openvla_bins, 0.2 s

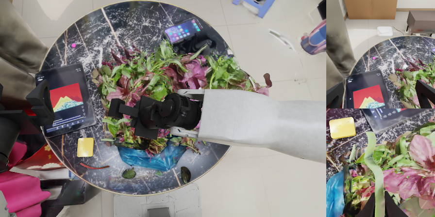R -87 36 540, -59 13 80, 14 -95 26, 12. L -281 -42 367, -7 -79 61, 100 -4 7, 89. Camera 651, 7 -27 -96

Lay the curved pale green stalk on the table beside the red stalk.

113 146 128 129 125 117 29 128 128 128 128 128 128 254
